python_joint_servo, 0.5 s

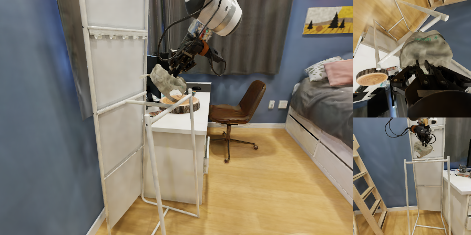R joints 7 9 1 -103 31 138 -14, 706 167 403, 41 42 -81, -17 91 39, 26. Camera 11 470 519, 84 -38 -39, -42 -91 -2
arm.servo_j([0.122, 0.158, 0.025, -1.798, 0.542, 2.401, -0.248])
arm.gripper.move(0.026)

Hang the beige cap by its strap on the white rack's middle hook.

arm.servo_j([0.100, 0.120, 0.031, -1.844, 0.847, 2.456, -0.079])
arm.gripper.move(0.000)
